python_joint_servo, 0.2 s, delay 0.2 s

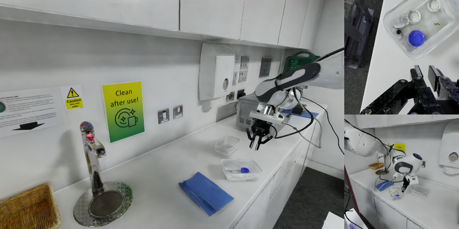R joints -3 0 -22 -124 21 113 37, 477 -139 112, 0 35 -94, 95 28 11, 18. Camera 141 643 539, 75 -58 -32, -61 -79 0
arm.servo_j([-0.056, -0.007, -0.380, -2.156, 0.373, 1.964, 0.646])
arm.gripper.move(0.018)

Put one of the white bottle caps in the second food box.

arm.servo_j([-0.012, 0.042, -0.334, -2.104, 0.361, 1.865, 0.731])
